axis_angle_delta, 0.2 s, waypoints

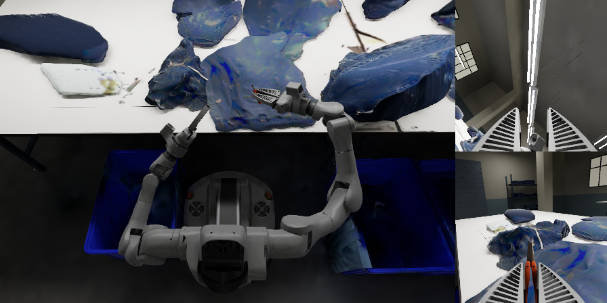R 638 -131 157, 52 84 -18, 85 -53 -4, 18. L 524 82 186, 53 -63 57, -72 2 70, 39. Camera -154 -37 990, 51 3 -86, 1 -100 -3

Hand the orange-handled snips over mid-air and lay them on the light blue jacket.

right position: 0.6 -1.6 -1.1; rotation: -0.88 -0.45 -0.14 14.6; gripper: 0.3
left position: -0.1 -0.1 0.0; rotation: 0.46 -0.21 -0.86 0.3; gripper: 4.0
